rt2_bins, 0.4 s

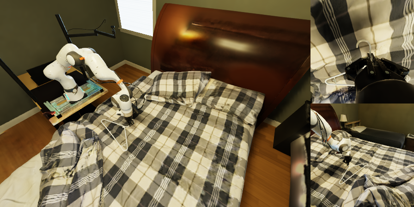R 634 135 74, -2 0 -100, 99 -17 -2, 7. Camera 1244 -251 1053, -44 54 -72, 78 63 0

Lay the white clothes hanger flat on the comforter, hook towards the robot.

0 102 149 138 129 128 169 253
